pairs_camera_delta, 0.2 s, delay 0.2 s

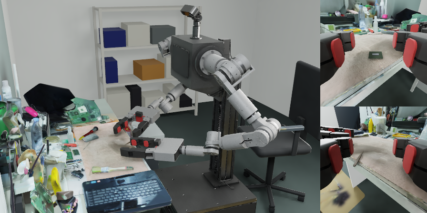R -203 149 1921, -45 43 -79, -89 -15 43, 106. L -170 212 1756, -94 -2 33, 33 -28 90, 106. Base. Camera 850, 0 -94 -34

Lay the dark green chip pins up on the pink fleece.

R: position x=+0 y=+0 z=+0 rotation rx=+0.0 ry=-0.1 rz=+0.1 | L: position x=+4 y=+0 z=+1 rotation rx=+0.2 ry=-0.3 rz=+0.5 grip=-1 | base forward=+0 left=+0 turn_left=+0.0
